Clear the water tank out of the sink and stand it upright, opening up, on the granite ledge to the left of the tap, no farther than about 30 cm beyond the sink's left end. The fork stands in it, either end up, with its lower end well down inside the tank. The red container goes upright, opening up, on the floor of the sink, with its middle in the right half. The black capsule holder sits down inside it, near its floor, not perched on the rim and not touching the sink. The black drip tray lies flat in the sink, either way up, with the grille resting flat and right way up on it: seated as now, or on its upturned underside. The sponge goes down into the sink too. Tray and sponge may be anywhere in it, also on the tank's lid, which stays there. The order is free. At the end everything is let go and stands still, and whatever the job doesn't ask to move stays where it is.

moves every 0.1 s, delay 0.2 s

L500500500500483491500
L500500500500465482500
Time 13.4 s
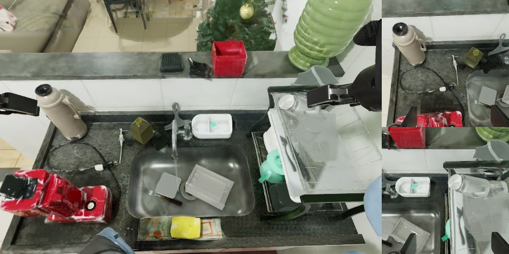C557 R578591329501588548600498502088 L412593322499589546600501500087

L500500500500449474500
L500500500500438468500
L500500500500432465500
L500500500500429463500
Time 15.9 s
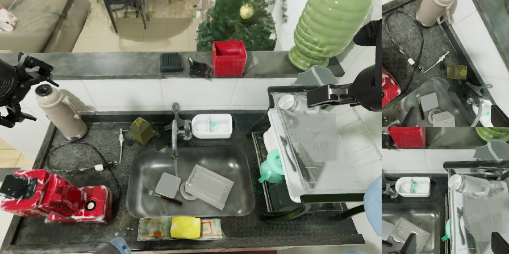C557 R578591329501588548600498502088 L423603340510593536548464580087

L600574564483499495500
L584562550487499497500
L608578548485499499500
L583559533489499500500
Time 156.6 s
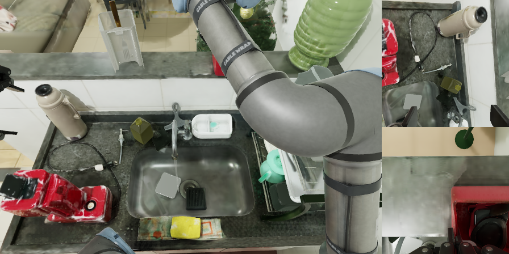C557 R527633424500600499600500503004 L412593322500589546509454589087

R496477494501498500497
R496475494
R496474494
R497476494
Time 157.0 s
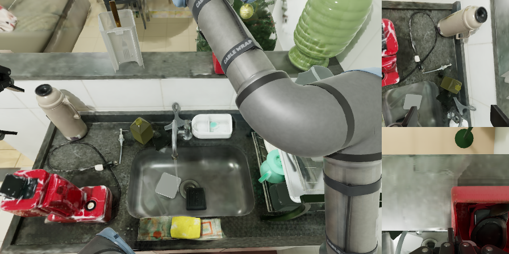C557 R527629423500600499600500503004 L412593322500589546509454589087

R497481496
R498486497
R498490498
R499493499
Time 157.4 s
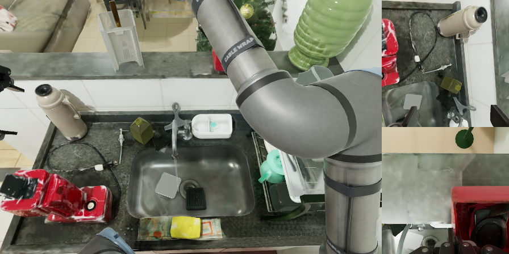C557 R526624422500600499600500504004 L412593322500589546509454589087

R499494499
R499495499
R499495499
R499496499
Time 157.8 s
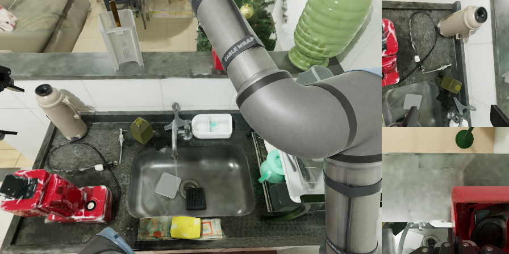C557 R526623422500600499600500504004 L412593322500589546509454589087

hold
hold
hold
hold
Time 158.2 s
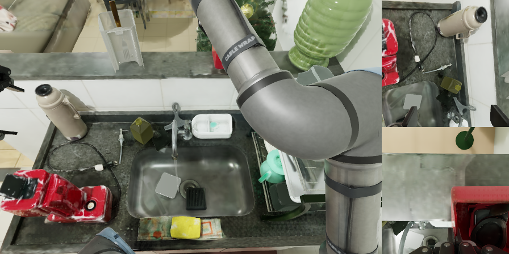C557 R526622422500600500600500505004 L412593322500589546509454589087

R501502501
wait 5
R499502499
R497502494
R494503487
R490504477
R486504466
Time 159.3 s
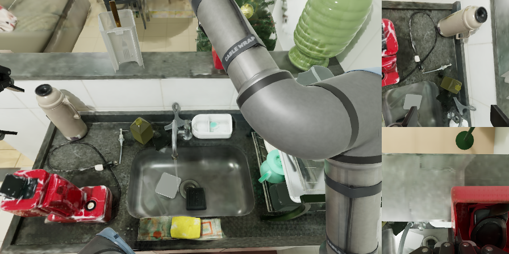C557 R526624421500600500600500504004 L412593322500589546509454589087

R483508455
R482512444
R483517434
R485522424
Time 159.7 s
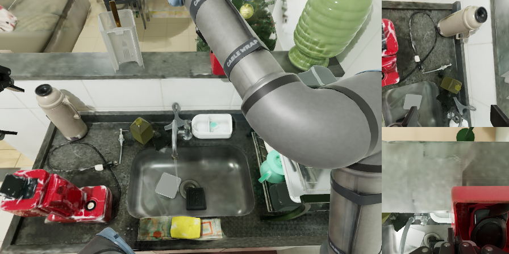C557 R523625413500600500600500504004 L412593322500589546509454589087

R489527415
R493532407
R498537401
R503542398500501501497
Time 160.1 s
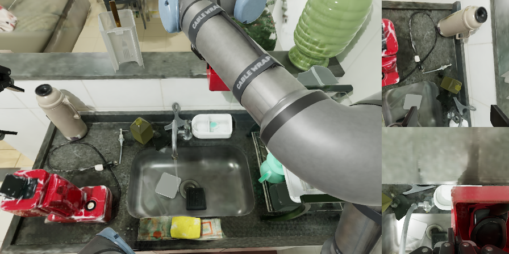C557 R519631395500600500600500504004 L412593322500589546509454589087

R509546396
R513548397
R517549401
R519548407
